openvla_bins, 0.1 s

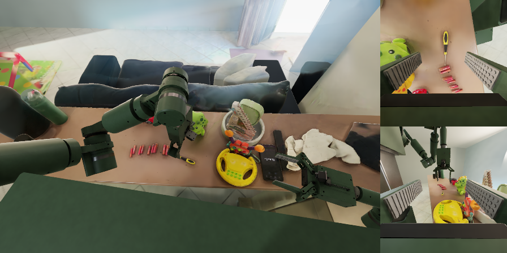R 273 134 533, -94 -28 19, 34 -79 51, 85. L -28 82 651, 1 54 84, -43 76 -48, 85. Base. Head 8 57. Camera 698, 0 -54 -84

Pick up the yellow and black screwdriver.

128 128 128 128 128 128 255 125 139 141 127 128 130 255 128 128 128 128 128
